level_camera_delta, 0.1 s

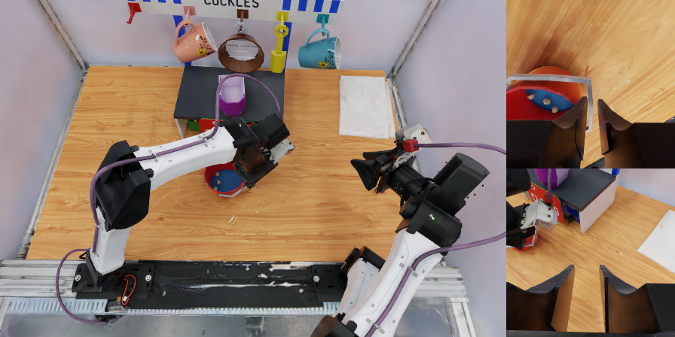R 251 594 332, -52 21 83, 84 -1 54, 29. L 5 776 357, 20 97 15, 62 0 -79, 14. Camera 855, 1 89 46, 100 -2 0

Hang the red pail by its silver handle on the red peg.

R500500500500500500501 L503509502500500499500
